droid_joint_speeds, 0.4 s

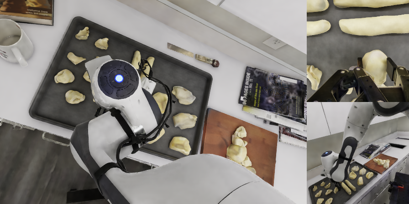R joints 7 31 6 -120 -17 155 -41, 594 132 63, 12 -5 -99, -91 40 -13, 42. Camera 449 200 724, 19 -32 -93, -7 -95 32

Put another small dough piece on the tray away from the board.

[0.03, 0.10, -0.04, 0.05, -0.04, 0.05, 0.03, 0.98]
